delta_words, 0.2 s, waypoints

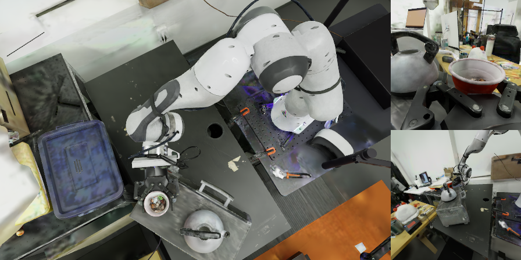R -119 912 -32, 8 9 -99, -100 -1 -8, 88. Camera 1187, 0 97 26, 100 0 0

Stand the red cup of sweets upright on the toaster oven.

R up 1 away 4 tipaway 0 open 1
